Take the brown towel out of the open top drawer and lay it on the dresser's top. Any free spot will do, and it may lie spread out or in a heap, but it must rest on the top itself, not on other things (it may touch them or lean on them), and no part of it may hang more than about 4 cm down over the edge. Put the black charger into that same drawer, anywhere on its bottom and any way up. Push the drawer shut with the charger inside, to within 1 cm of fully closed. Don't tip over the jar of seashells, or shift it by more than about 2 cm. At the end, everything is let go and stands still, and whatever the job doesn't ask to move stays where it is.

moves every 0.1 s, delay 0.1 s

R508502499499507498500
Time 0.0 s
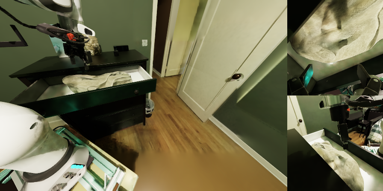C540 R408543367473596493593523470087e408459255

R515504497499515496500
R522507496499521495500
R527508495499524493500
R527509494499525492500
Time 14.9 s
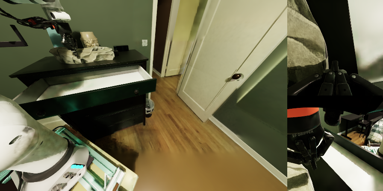C540 R385533402500600500515500401000e406458285

hold
R499500502
R499500502
R499500502
R499500502
R499500502
R499500502
R499500502
R506479499500500501540
R513457497500500501540
R524448503500496499540
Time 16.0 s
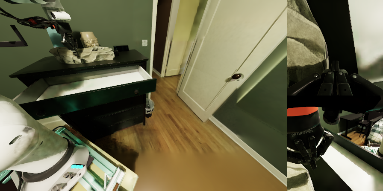C540 R385532403500600501515501401007e406458285

R533447509500491498540
R536463518500487496540
R538479527500484494532
R534492530499484494524
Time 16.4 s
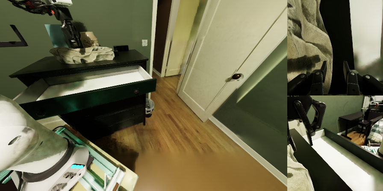C540 R393518407500600504524504403040e408458286

R533499533498484495516
R534499536499484495508
R534498536499484495500
R534496538500483495500
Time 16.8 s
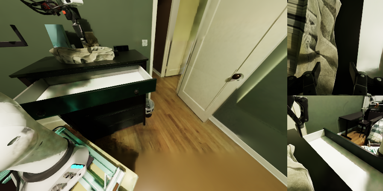C540 R402518417504600506540504408061e412459294

R534495539501483495500
R533495538501484495500
R534495539501484495500
R534495541501483495500
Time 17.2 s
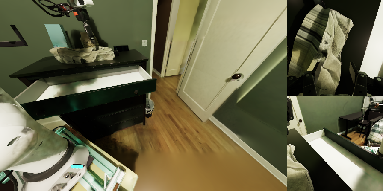C540 R411518427506599508555503417061e417462303

R532495540502484495500
R532495541502484495500
R533495541502483495500
R531495541502483495500
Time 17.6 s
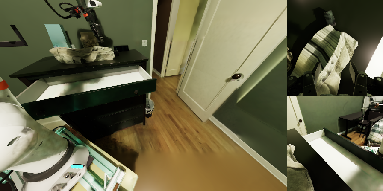C540 R420518438508599512568503427061e422467312

R531498542502482495500
R530502540502482495500
R526503536502484495500
R521508529502490496500
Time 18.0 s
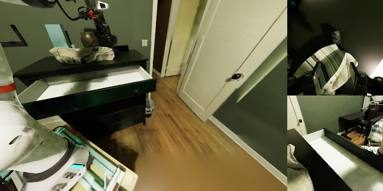C540 R429519448509598515581502441061e426472320

R515511523502494497500
R511511517501497497500
R509510513501498497500
R509506511501499497500
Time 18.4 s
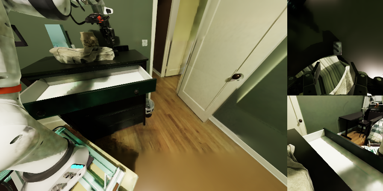C540 R432525454508598516585502447061e428476325

R509504510502499497500
R509503509502500496500
R509503508501500496500
R508503507501500496500
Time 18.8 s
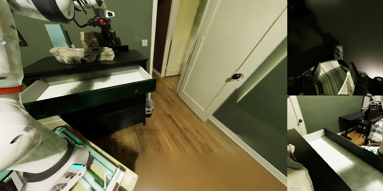C540 R433528456508598516585502447061e429478327

R508503507501500497500
R507500506501500497500
R507498505501500497500
R506495504502500497500
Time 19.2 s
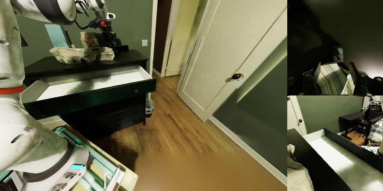C540 R434530457508598516585502447061e429478327

R506494504502500496500
R506494504502500496500
R505495502501500497500
R503496501
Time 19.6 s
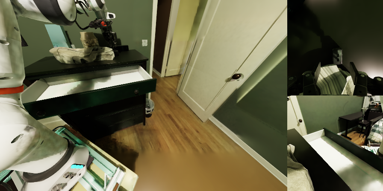C540 R435529458510598517585501447061e429478327

R502498500
hold
hold
hold
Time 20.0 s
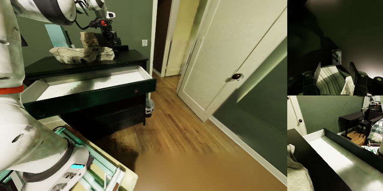C540 R435529458511598518585500447061e429479328

hold
R501512501
R502521503
R502527504
R502524504
R501522503
R501519502
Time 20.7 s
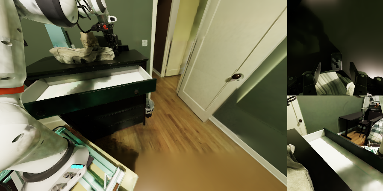C540 R436534459511598517585500447061e429480329

R500517501
R500516500
R500515500
R501514500
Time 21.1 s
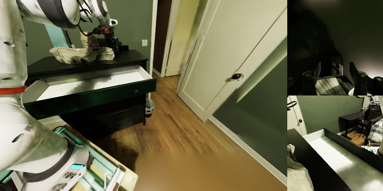C540 R437539460511598517585500448061e430480329

R501514500
R501514500
R500511500
R500508499
